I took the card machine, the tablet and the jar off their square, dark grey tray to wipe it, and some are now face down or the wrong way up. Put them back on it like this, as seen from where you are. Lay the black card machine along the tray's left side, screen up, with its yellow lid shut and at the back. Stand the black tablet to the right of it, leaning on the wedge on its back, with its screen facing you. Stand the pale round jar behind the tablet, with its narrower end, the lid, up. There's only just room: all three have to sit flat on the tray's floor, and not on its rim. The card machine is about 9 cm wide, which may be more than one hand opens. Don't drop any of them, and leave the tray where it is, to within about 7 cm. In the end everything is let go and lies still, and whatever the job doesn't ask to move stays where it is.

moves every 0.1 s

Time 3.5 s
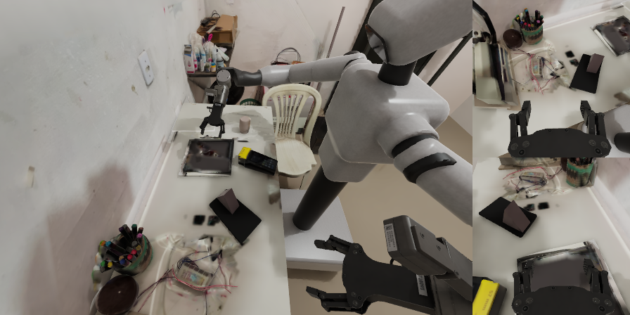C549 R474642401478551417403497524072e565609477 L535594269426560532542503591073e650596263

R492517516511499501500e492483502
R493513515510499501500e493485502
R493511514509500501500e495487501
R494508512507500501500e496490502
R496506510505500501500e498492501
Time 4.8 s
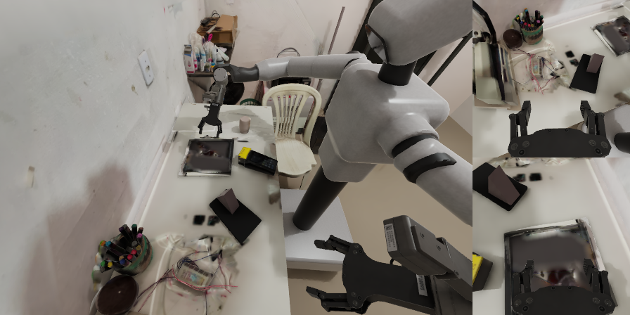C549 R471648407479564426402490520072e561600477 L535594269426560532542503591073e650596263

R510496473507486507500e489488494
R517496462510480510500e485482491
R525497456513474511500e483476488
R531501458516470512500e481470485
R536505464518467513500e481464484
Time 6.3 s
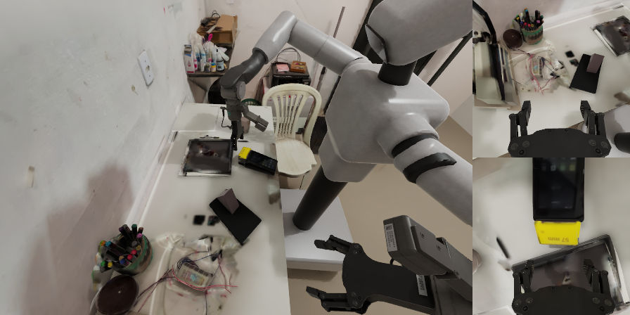C549 R505657404509600496463500407072e548557458 L535594269426560532542503591073e650596263

R501501502
hold
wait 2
R500506499
R501512498
R501515498501499499500
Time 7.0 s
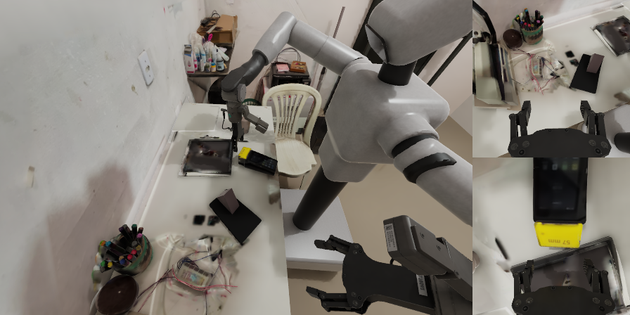C549 R505659404509600497464500407072e548558457 L535594269426560532542503591073e650596263

R501515499
R501516499
R502513500
R503512499
R504513498
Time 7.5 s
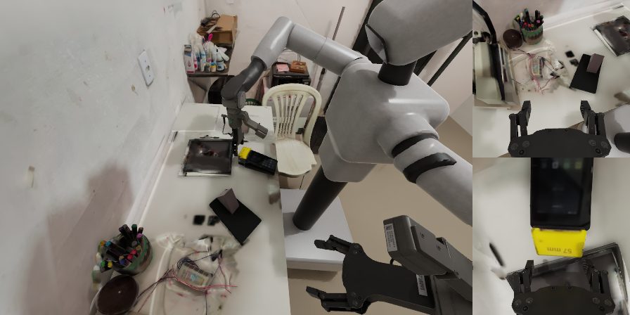C549 R506666403509600497465501406072e546561456 L535594269426560532542503591073e650596263

R505511499
R508509498
R509508497
R512509496
R512509496
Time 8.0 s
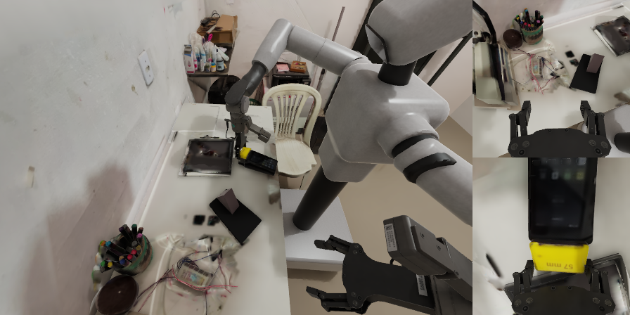C549 R509670401509600497465501406072e546562456 L535594269426560532542503591073e650596263

R508506498500500500460
R504503500500500500460
R503502501500500499460
R503502501500500499460
R503502500500500499460
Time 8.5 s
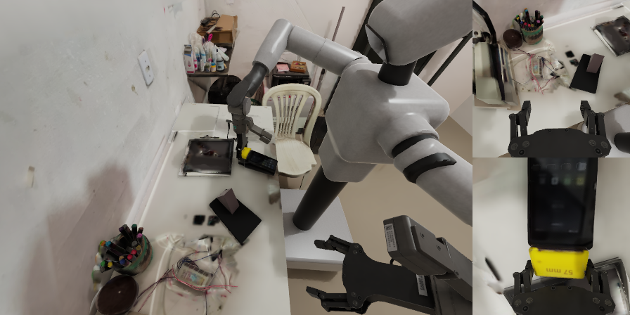C549 R510670401508600497465500406072e546562456 L535594269426560532542503591073e650596263

R504496500
R505490500
R505485498
R500484497499500500490
R500484496
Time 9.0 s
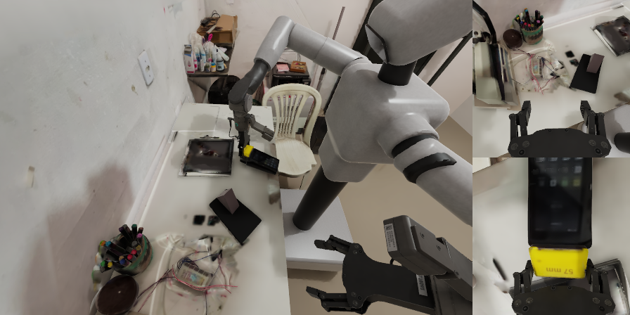C549 R513667401511599498465502407071e547560457 L535594269426560532542503591073e650596263

R500483497
R501481496499500500490
R500484496
R501484496
R502483496
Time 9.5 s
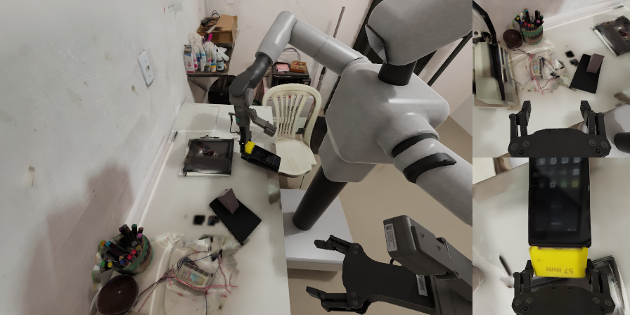C549 R514660401512599497464502407071e548557458 L535594269426560532542503591073e650596263

R502481496499500500490
R501484497
R501485496e505485496
R503484496499499500490e505483495
R503483497
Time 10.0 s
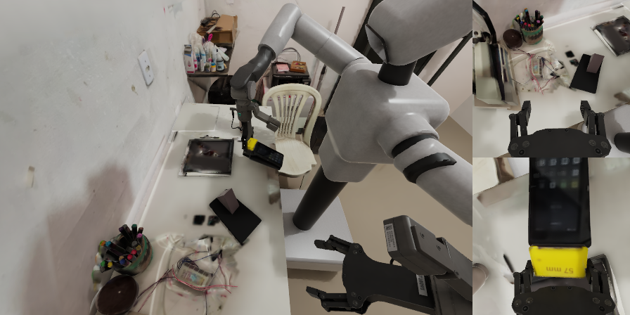C549 R516653400513599496465501406071e551551458 L535594269426560532542503591073e650596263

R502486498
R503485497499500500490
R504484495
R504483495e506485497
R504485495499500500490e506485495
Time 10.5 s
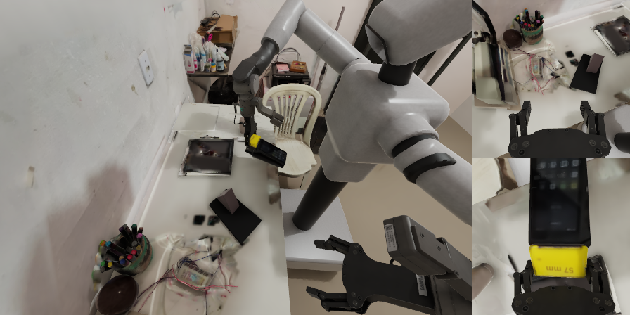C549 R519647399514599496464501407071e553547458 L535594269426560532542503591073e650596263

R504486497
R505486497
R506485496
R505486495499500500490
R505486495
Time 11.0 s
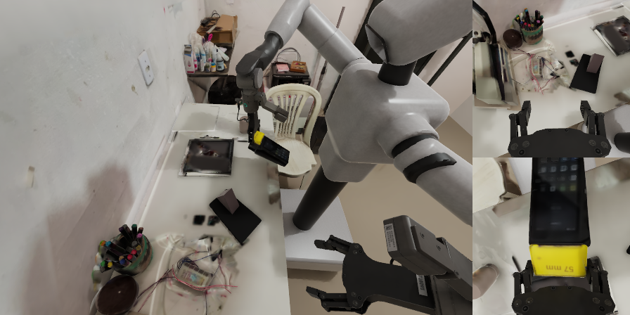C549 R523642398515599496464501407071e555543458 L535594269426560532542503591073e650596263

R505485495e508485495
R506484495e509483494
R505487497500499500490
R506488497
R506486496
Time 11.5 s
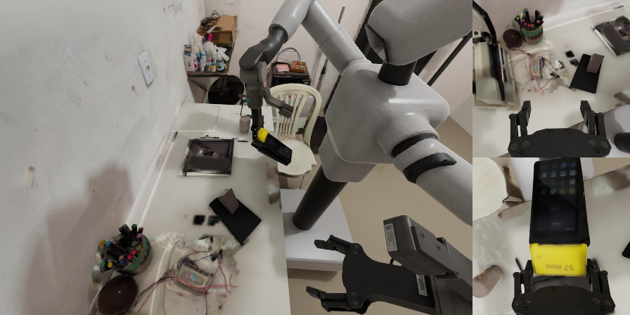C549 R526636396516599496465502406071e558538457 L535594269426560532542503591073e650596263

R506484495
R505486495499500500490e508487496
R505486495e509486495
R505486497
R507486497
